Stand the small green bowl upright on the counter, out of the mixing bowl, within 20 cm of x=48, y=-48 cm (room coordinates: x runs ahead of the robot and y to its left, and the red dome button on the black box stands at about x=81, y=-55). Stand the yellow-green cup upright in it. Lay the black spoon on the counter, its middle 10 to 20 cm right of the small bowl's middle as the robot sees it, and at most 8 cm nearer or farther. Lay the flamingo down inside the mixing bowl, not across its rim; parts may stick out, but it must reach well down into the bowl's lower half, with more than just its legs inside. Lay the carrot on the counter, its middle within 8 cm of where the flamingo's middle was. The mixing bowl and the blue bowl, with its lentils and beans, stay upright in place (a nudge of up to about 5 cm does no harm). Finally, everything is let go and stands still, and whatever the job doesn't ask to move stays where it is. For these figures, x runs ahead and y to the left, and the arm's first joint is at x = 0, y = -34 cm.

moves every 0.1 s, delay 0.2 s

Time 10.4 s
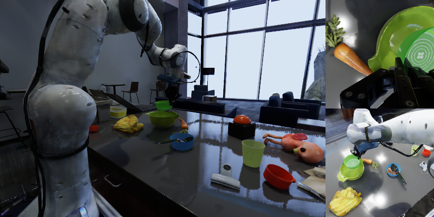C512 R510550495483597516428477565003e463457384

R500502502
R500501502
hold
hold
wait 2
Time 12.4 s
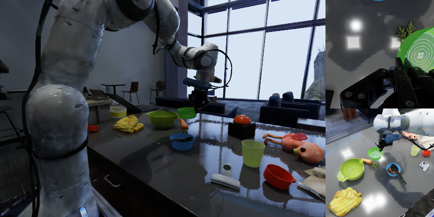C512 R546556458484598514427478565003e470455374

R540509428500500501497
R537522434
R536535441
R526548458
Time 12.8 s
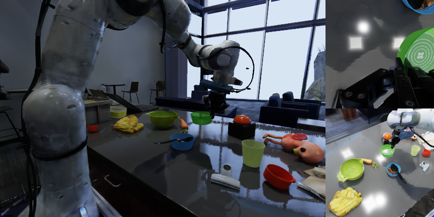C512 R561558436484598514427479565003e474455369

R518556474
R510549489
R504540497
R501528500
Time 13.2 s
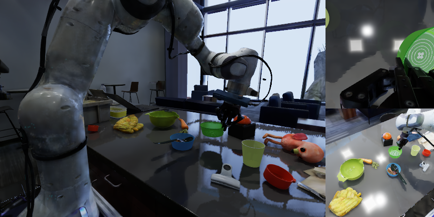C512 R569570423482597513428478566003e480458367

R500520500
R499511501
R499506501
R498503501501500498527
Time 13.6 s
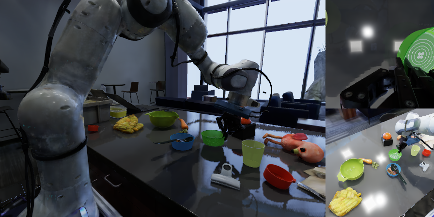C512 R570579422482597513428478566003e484462369

R498502501501500498527
R498502501501500498527
R498502500501500498516
R497503499501500498505
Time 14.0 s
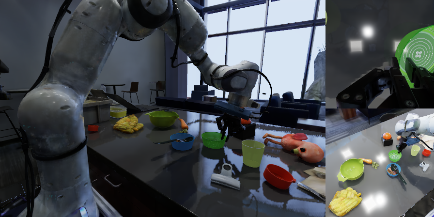C512 R570580422482597513428478566020e484462369

R496502498
R496501497
R497498497
R498496497
